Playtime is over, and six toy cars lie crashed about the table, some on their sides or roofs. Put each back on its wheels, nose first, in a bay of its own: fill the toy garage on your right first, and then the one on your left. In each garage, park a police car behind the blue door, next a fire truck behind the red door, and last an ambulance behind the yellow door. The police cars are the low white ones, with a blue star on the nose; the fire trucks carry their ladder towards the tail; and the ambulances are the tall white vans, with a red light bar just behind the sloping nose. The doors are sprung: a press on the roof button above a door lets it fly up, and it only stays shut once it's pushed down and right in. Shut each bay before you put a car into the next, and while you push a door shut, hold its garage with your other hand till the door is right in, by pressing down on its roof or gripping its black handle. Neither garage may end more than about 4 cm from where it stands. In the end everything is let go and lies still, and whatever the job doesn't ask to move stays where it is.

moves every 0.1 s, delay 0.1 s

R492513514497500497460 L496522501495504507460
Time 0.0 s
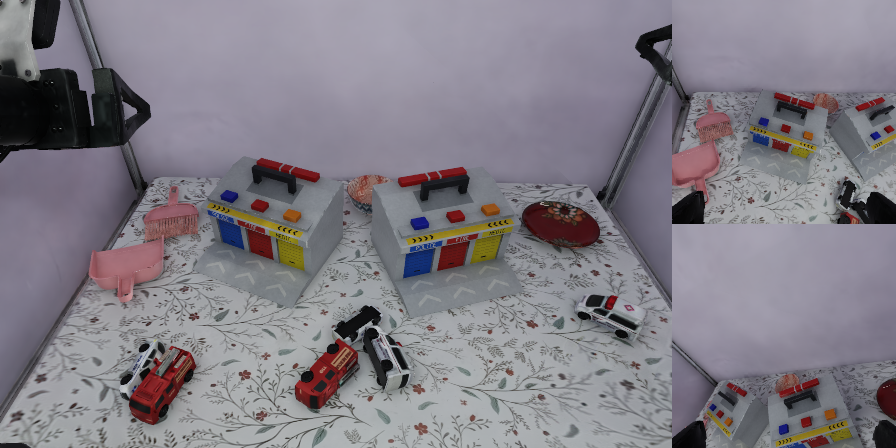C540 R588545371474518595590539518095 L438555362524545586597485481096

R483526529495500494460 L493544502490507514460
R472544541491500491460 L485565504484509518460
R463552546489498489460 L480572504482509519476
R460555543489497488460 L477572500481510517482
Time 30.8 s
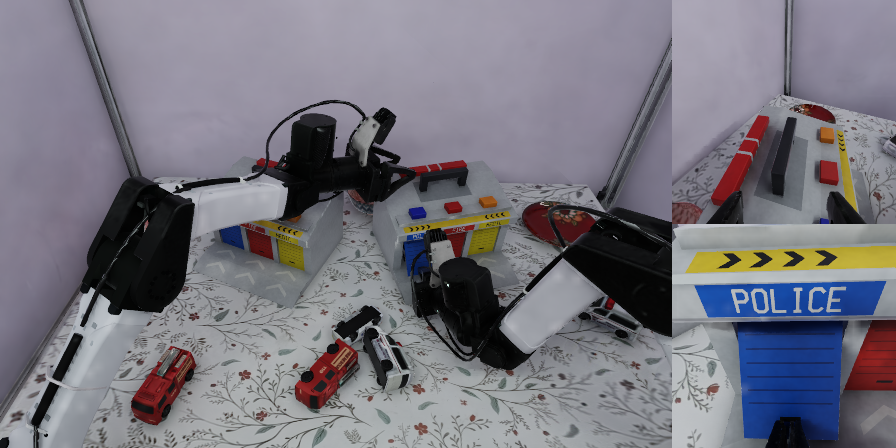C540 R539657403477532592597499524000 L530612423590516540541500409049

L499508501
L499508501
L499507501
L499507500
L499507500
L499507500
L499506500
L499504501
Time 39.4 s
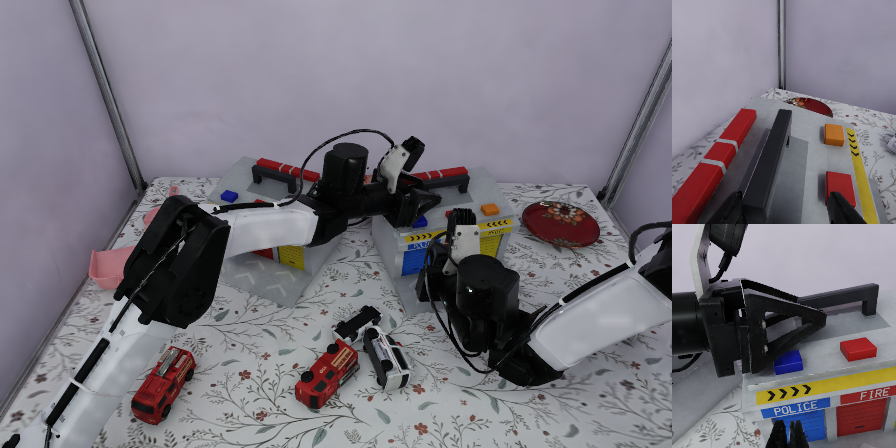C540 R540625390485509598598516514000 L539624419589520541542499409060

R508470496492504500500 L451439478499497504520
R510476501488502495500 L453422474503495503500
R513479509483499490500 L453415466505495502500
R515481515479496487500 L451418459505494503500
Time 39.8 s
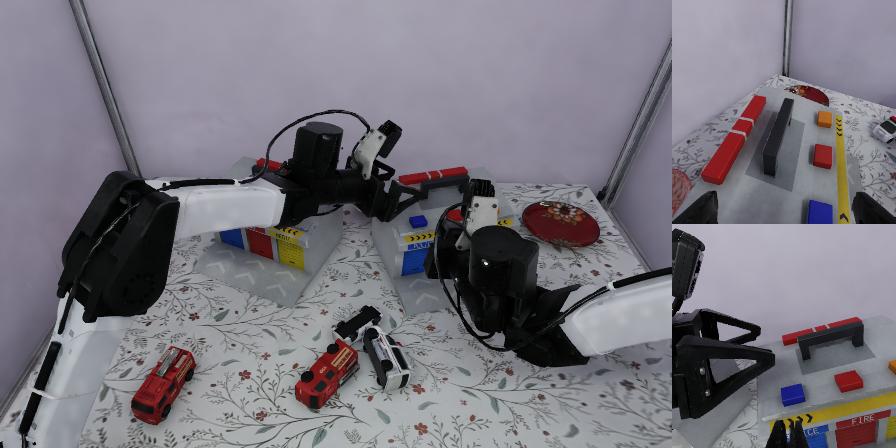C540 R542611388486512598598518512000 L527608412586525544546498411080

R519497520474494482500 L444433454503493505500
R520514518470492479500 L439446451501492507500
R520539512465491477500 L432465448498491509500
R521554507462490476500 L426478446495490510500
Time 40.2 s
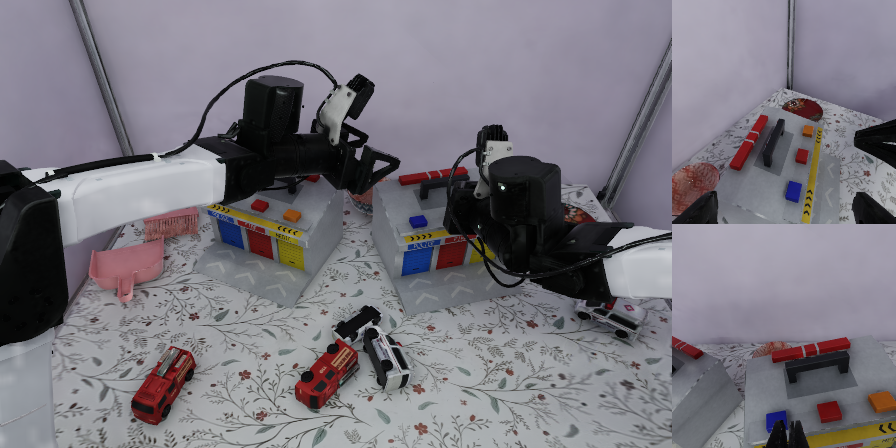C540 R548604396484530594599510514000 L512587397583526550551501414080

R523554503462491480500 L422494446493489511500
R525551503463492483500 L419505447491488511500
R521545501469494488500 L420520448488487512500
R516538498475496492500 L421532448486486512500
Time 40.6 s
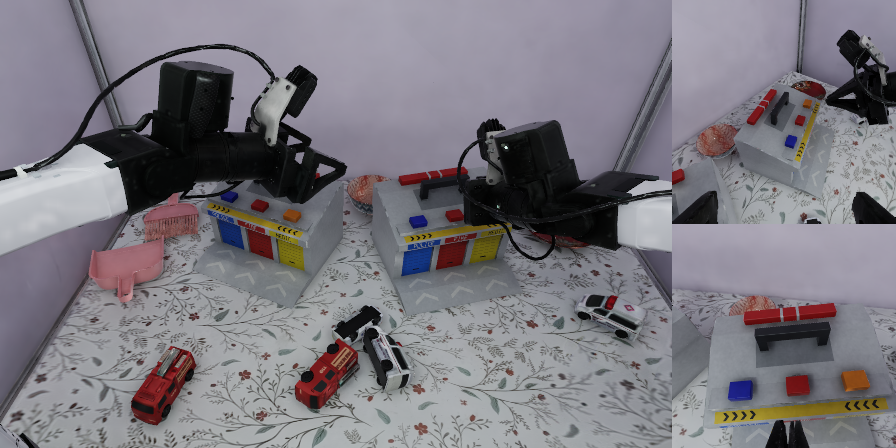C540 R556611400484556581598501518000 L490582380575536556560501420080

R508531495482497494500 L424544449484485513500
R502524495487497495500 L426552450483485513500
R500518498491498496500 L429558451483485513500
R501514500493500497500 L431562452482485513500
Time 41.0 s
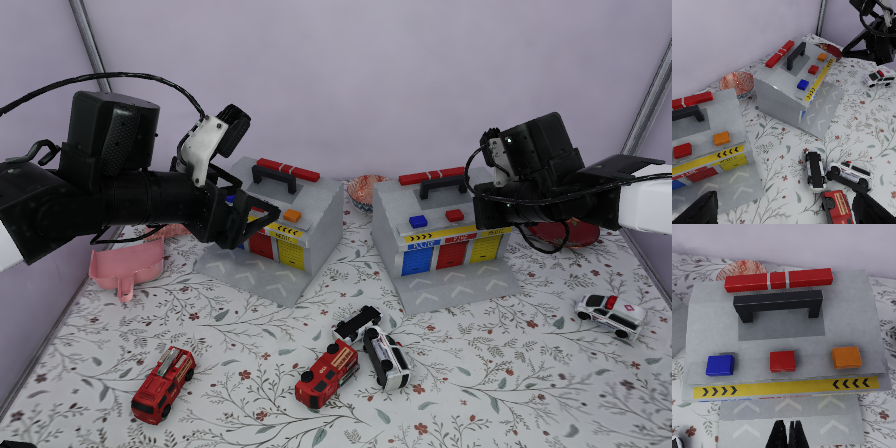C540 R558616398484565574598501521000 L469591364562550560570498429080

R501512502495500497500 L434566453482485513500
R501511503495501497500 L436568453481485514500
R501510502496501497500 L438571453480485514500
R501508501497501498500 L440573451479484514500
